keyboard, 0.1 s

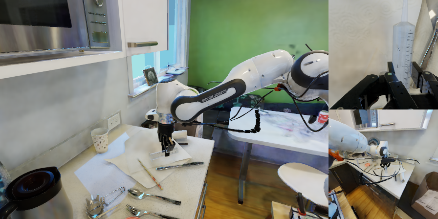R 5 498 739, -1 100 5, 43 5 -90, 30. Camera 556, 0 36 93, 100 0 0

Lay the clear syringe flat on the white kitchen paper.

> f4 x29
